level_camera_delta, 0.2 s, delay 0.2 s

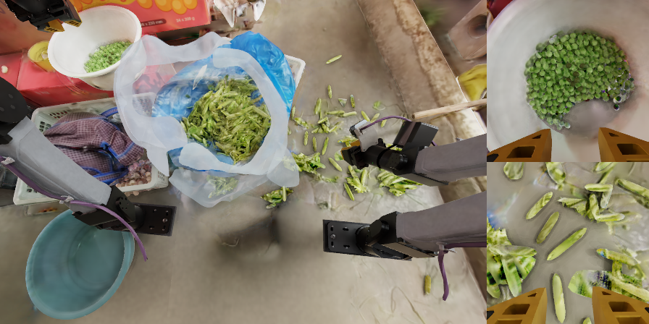R 322 606 226, -26 79 55, 87 -6 50, 28. L -453 329 463, -17 90 40, 93 1 38, 28. Camera 737, -5 96 29, 100 5 0

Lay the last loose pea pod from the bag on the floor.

R494394513483551503500 L500500500500500500499
